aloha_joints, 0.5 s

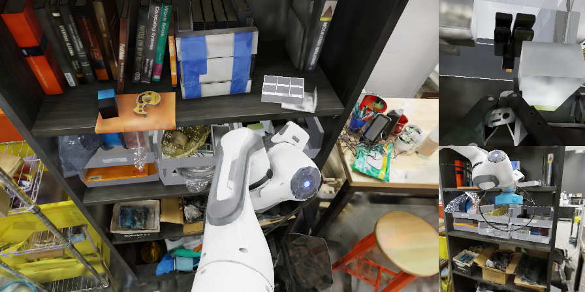R joints -6 -28 -1 -141 62 157 -75, 566 -41 406, 80 25 -54, -31 95 -2, 47. Camera -16 3 1053, 63 8 -77, 13 -99 1
[-0.098, -0.497, -0.014, -2.453, 1.081, 2.738, -1.305, 0.54]

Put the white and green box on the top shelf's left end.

[-0.189, -0.751, 0.135, -2.565, 0.911, 2.622, -1.015, 0.08]
